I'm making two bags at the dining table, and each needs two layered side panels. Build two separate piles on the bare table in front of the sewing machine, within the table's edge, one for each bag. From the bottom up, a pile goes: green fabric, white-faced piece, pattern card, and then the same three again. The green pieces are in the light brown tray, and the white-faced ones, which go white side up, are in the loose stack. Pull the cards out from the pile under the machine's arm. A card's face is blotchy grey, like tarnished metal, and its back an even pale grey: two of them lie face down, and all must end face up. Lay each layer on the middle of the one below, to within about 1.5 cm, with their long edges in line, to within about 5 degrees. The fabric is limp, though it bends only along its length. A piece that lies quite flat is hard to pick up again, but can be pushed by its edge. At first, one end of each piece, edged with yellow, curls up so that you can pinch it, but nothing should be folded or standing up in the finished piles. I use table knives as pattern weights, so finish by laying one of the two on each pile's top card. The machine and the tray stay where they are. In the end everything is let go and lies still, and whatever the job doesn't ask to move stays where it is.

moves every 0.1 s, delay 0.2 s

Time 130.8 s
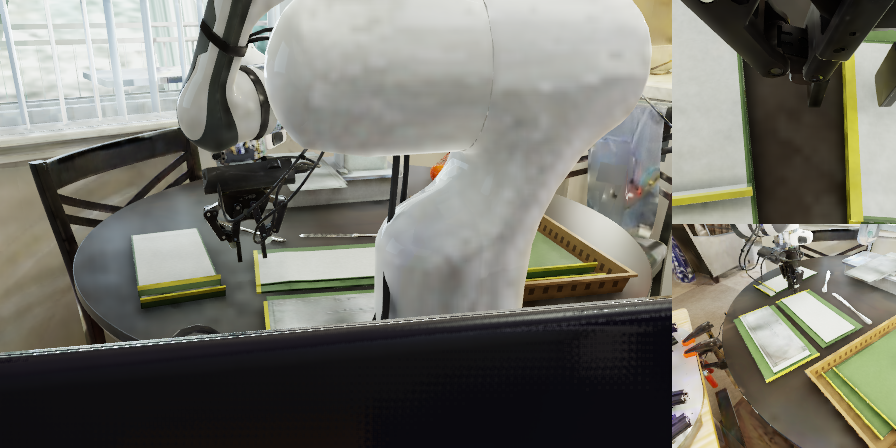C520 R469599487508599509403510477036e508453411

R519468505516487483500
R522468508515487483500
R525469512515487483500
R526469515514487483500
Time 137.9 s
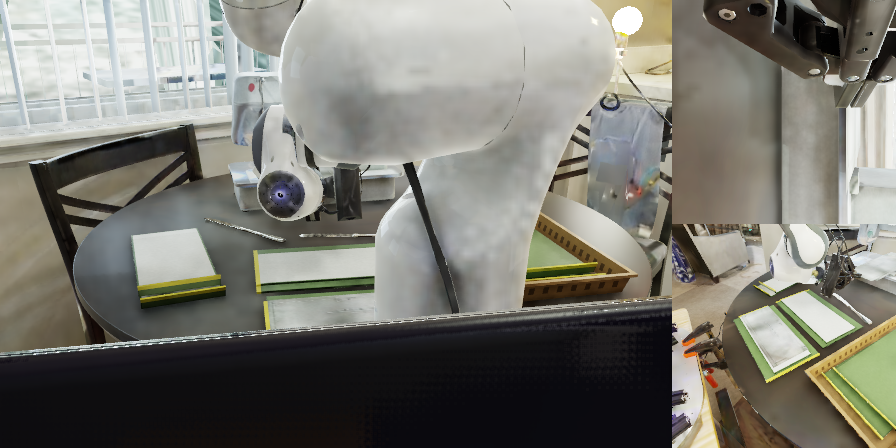C520 R495587547512526596507596473003e488475418

R500442498509500503497
R501426495512500503497
R507434477511500503497
R511450459508500502498
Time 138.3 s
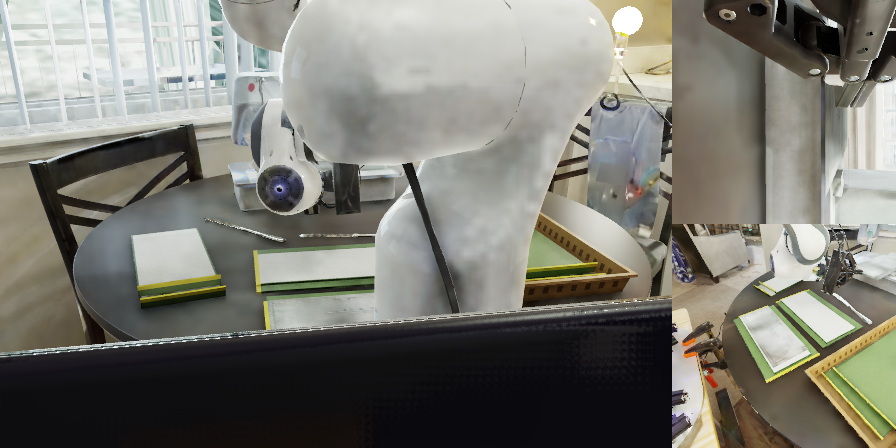C520 R495581548512523597506597476003e488473417

R514466445506499502498
R511476452505499501498
R511478451505499501498
R510478450505498501498
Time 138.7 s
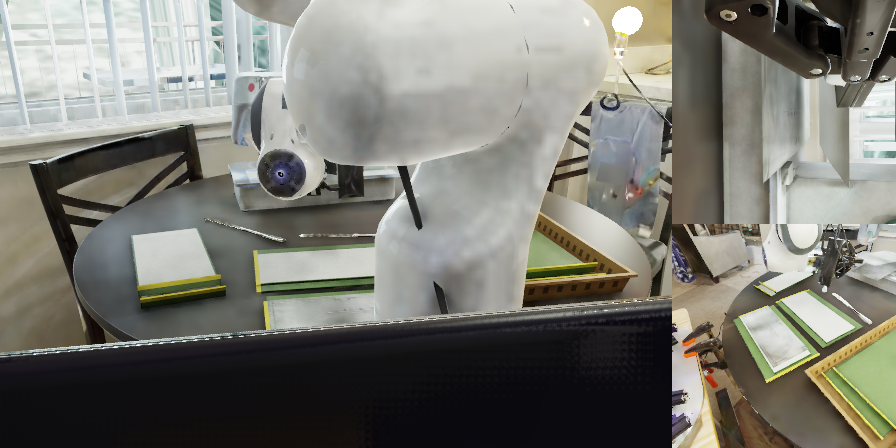C520 R497571542513519597505598480001e489464412

R512477445505498501498
R509477454504498501498
R509476452504498501498
R509476450505498501498
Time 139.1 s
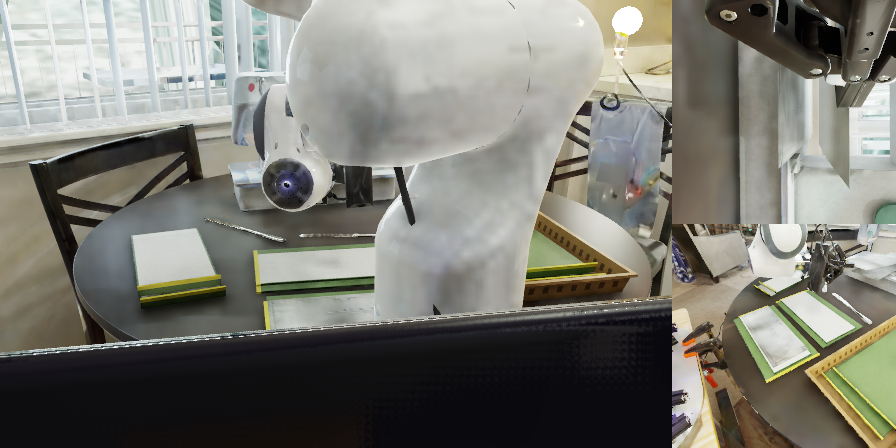C520 R500572530513519597505598481001e489458407

R510476445505498501498
R508477454505498501498
R508477453505498501498
R508476451505498501498
